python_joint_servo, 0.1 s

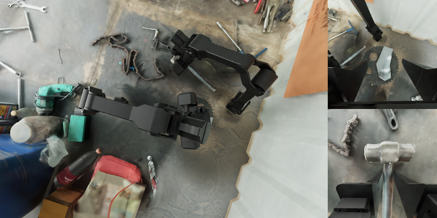R joints -2 105 74 -50 1 4, 234 -34 65, 11 11 -99, 72 -69 0, 21. L joints -39 87 98 -67 -11 -16, -66 -54 292, 3 -57 -82, -100 -6 0, 79. Camera -50 55 861, 4 3 -100, 0 -100 -3
right.servo_j([-0.026, 1.825, 1.285, -0.879, 0.011, 0.064])
right.gripper.move(0.021)
left.servo_j([-0.687, 1.521, 1.711, -1.170, -0.186, -0.275])
left.gripper.move(0.079)

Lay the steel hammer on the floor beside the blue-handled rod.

right.servo_j([-0.056, 1.841, 1.304, -0.885, 0.005, 0.036])
right.gripper.move(0.000)
left.gripper.move(0.080)
